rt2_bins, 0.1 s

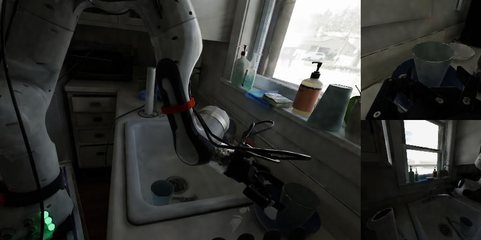R 548 -368 106, 48 -83 -28, -87 -50 0, 88. Camera 69 -496 479, 55 73 -42, 82 -56 11

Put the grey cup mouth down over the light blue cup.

0 130 124 126 128 128 128 0
